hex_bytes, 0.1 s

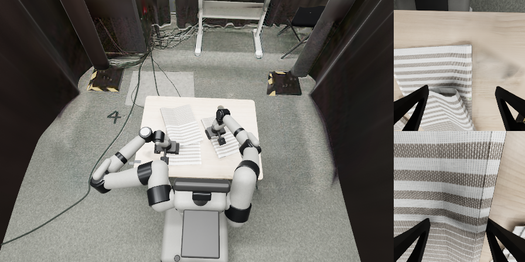R 146 1279 648, 1 100 0, -93 1 -37, 74. L -140 1169 484, 0 100 -2, -100 0 3, 89. Camera 1299, 2 88 47, 100 -2 0

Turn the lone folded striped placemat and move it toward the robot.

7FA8007FA7F87F97FDA5480080080080080080001C
